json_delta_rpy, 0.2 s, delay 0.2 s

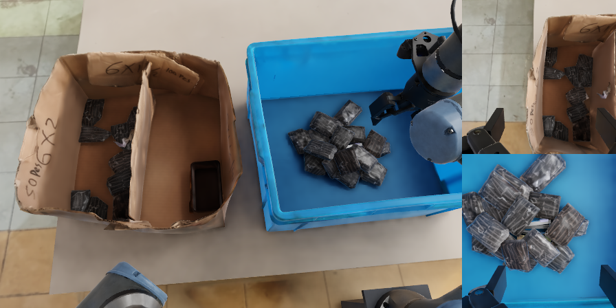R 428 -340 207, 2 0 -100, 0 -100 0, 88. L 371 417 425, 48 2 -88, 0 -100 -2, 88. Camera 117 77 836, 38 -7 -92, -8 -100 4

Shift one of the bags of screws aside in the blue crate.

{"right": {"position": {"x": -2.5, "y": 6.6, "z": -7.4}, "rotation": {"roll": -1.1, "pitch": 0.4, "yaw": 0.6}}}
